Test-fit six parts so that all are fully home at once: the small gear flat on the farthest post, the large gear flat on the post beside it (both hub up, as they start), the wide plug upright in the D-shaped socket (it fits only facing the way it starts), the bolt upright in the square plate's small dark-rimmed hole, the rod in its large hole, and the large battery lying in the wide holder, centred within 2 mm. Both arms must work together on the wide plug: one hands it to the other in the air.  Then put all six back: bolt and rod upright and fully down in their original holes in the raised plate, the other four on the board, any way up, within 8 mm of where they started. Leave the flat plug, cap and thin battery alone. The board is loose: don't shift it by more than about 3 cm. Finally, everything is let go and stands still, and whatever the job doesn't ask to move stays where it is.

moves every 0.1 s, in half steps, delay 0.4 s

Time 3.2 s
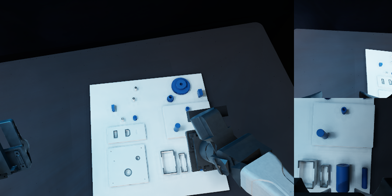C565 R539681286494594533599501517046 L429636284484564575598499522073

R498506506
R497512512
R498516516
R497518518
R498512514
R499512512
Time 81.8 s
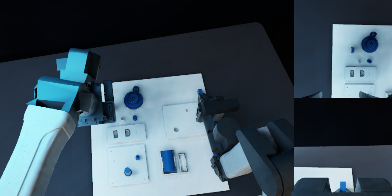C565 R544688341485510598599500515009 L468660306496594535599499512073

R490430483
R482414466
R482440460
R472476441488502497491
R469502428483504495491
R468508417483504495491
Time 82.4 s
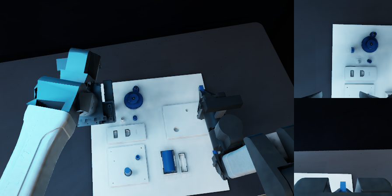C565 R544677341485505599599500515009 L468660306496594535599499512073

R466502417486506496491
R469498420490508497491
R471504420490510497491
R471510420490512497491
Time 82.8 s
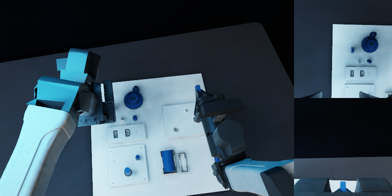C565 R536670332482506598598500518009 L468660306496594535599499512073

R471512422491512496491
R473512423491512496491
R474512425493514496491
R476512427493516496491
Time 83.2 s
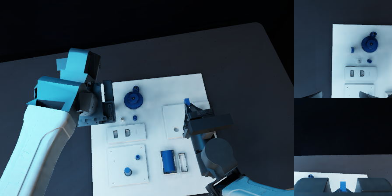C565 R527667320481507598598501519009 L468660306496594535599499512073

R475516431493516494491
R471514437493516494491 L516502496500500500460
R466506441495516497491 L531502494500500500460
R465502452497514497491 L537504491498500499471
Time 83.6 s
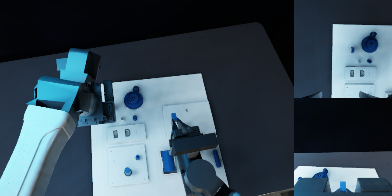C565 R517667309481508598598502519009 L468660306496594535599499512073

R459506458497514495491 L560506485498500499493
R458514462498514493491 L573510480498498499510
R474514474498512493491 L556508484
R480508482498510493491 L558510482
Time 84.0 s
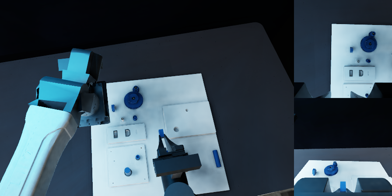C565 R509668299482510598598502518009 L470660306497594535599499511029

R487504488497510495491 L554512483499494504500
R484504490500508494491 L547510486499492504500
R490508489500506494491 L545508487499494504500
R502510492498504493491 L538506487499494502500
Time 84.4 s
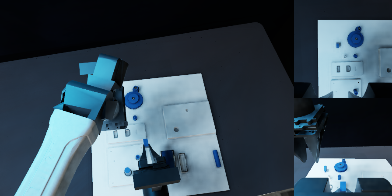C565 R500668294484510598599502516009 L483661303500594535600497508030

R507506496500504494491 L529502491499494504500
R507502496499504496491 L523502492499494504500
R505500497 L514502493499494504500
R505500497 L510502492499496504500
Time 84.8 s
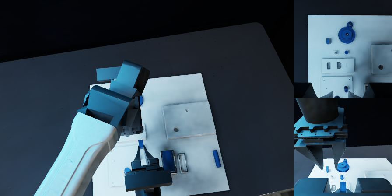C565 R497669293486510599599502514009 L491662301499594535600497509030

R503500497 L508502492497496503500
R501500496 L511504490497496503500
L515504491
L515504490
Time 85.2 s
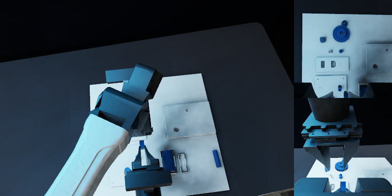C565 R498669293487511599599501512009 L495662300499594535599497510030

L510502492
L504502493
L497500495
L495500497
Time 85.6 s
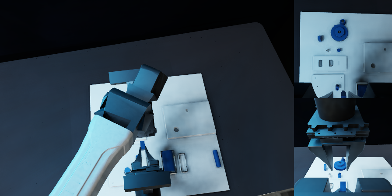C565 R498669293488511599599499512009 L497663300499594535599497511030

L495500495
L497502497
L497502497
hold
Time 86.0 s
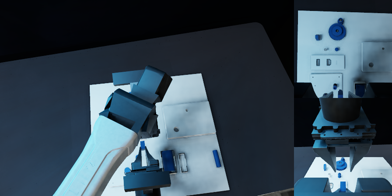C565 R498669293489511599599499512009 L498663299499594535599497511030

hold
hold
hold
hold
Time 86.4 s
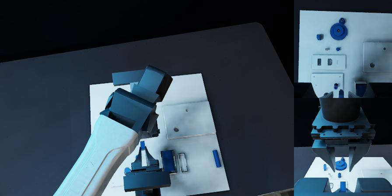C565 R498669293489511599599499512009 L498663299497594534599499512030

hold
L503508497
L504516493
L505522489
L505526487
L504512493
L504504499507502498500
